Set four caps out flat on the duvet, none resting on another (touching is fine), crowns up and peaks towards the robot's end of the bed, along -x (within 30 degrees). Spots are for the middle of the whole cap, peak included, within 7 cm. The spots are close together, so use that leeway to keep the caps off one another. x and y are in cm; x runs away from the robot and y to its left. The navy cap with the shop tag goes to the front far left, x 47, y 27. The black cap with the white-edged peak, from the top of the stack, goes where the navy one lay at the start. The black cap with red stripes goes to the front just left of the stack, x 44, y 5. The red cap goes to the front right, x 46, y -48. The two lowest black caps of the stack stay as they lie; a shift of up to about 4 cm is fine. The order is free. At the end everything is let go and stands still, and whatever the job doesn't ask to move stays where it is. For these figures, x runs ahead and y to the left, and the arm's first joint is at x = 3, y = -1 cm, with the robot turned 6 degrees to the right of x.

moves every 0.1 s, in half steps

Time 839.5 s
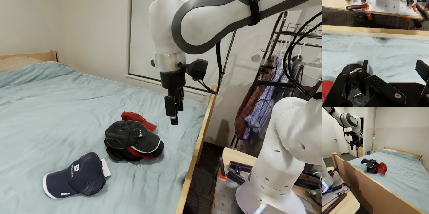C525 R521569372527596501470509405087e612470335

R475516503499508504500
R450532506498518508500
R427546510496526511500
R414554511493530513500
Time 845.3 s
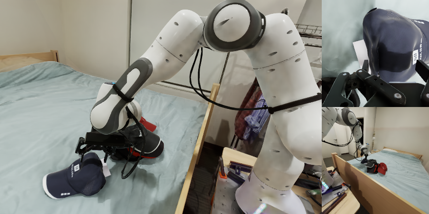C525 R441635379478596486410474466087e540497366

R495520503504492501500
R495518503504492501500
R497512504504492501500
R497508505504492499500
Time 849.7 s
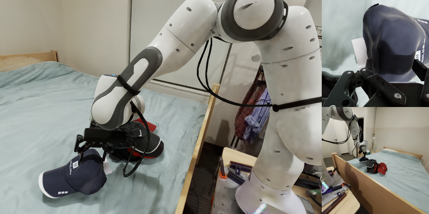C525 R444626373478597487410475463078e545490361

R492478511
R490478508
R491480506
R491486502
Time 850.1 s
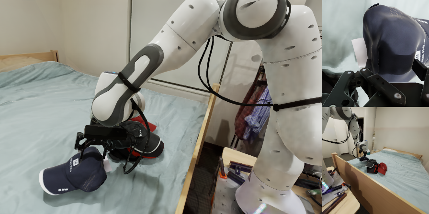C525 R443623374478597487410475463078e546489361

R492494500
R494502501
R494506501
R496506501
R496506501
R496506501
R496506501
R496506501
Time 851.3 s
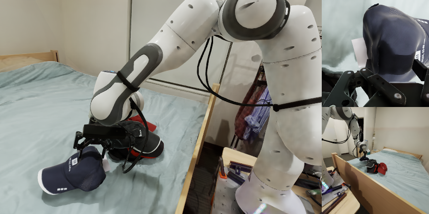C525 R442623374478597487411475463078e546489361

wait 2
R505498485500482500490
R510498471500466500490
R515496458500454500490
R516494452498450500490
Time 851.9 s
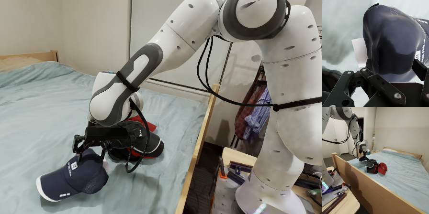C525 R443623370481597485418476448078e546489361

R520492453498448500490
R519490455498446500490
R521488457498446500490
R521486455498446500490
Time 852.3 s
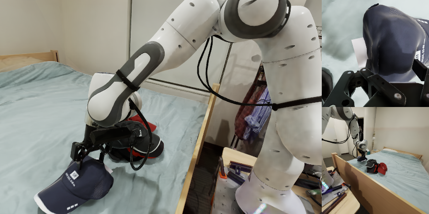C525 R445624364486597480433476430078e546489362

R521486455498446500490
R521486455500446500490
R521486455500446500490
R522486453500446500490
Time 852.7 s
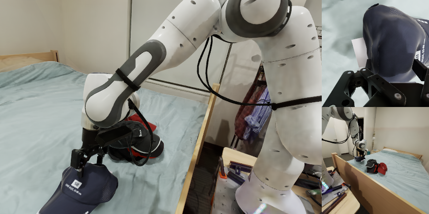C525 R448623356493597478458477412078e547489362

R522486453498446500490
R519486455498446500490
R519486457498446500490
R519486457498446500490
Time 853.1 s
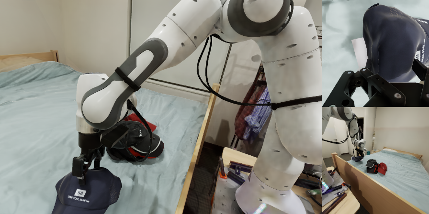C525 R451622349500597477484477404078e547489361

R517490455498446500490
R517492455498446500490
R515494454498446500490
R515498454498446500490
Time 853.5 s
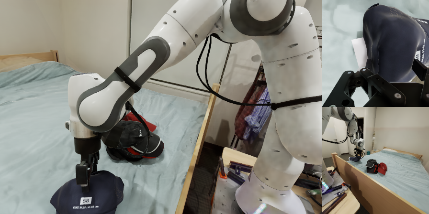C525 R454621343507597478511477403078e546489360

R513500454498444500490
R513502454498444500490
R512504451498446500490
R512506451498446500490
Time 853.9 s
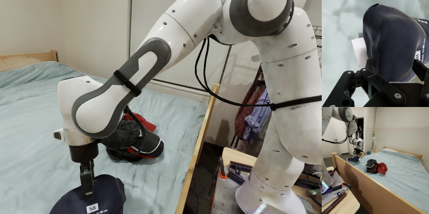C525 R457622337514597481538477410078e545490360

R510506449498446500490
R510508449498444500490
R510508449498444500490
R510508449498444500490
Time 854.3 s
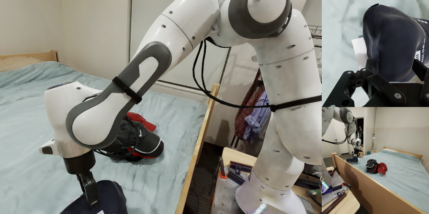C525 R459624331518597486559477423078e543491358

R510508449498446500490
R510508449498446498490
R509514455498452500490
R506520462498460500490
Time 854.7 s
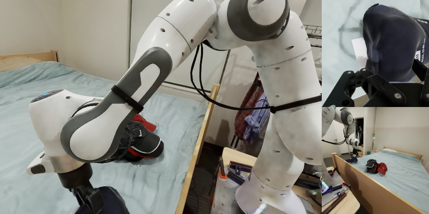C525 R461626324523597492579477443078e541493356

R504518472498472500490
R500520482498484500490
R496518487498492500490
R496516489
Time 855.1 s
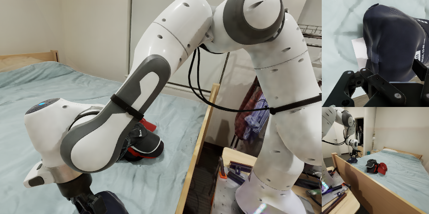C525 R462629323524597494583477450078e539495356

R494516491
R494516491
R494518491
R492516490
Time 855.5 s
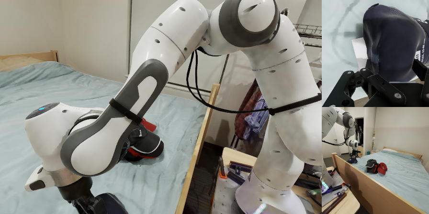C525 R463632323525597494583475451078e537497356

R492512490
R490506490
R488502489497498505490
R488500489497498505490
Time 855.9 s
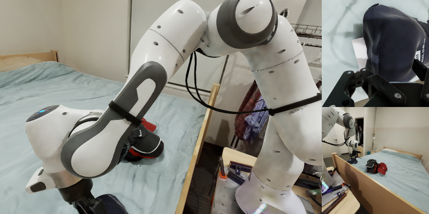C525 R463633323526596494583475451078e537498356

R488500489497498505490
R492500490
R496500491
R499500494
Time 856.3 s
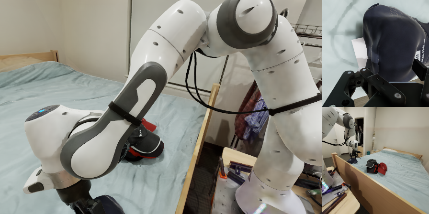C525 R461633322523597494584476452078e537498356

hold
hold
hold
R502500500500500500514
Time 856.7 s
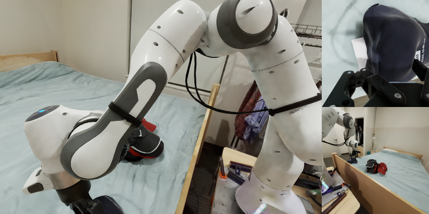C525 R461633321523597494585477452078e537498356

R502500500500500500509
R502500500500500500509
R502500500500500500505
hold
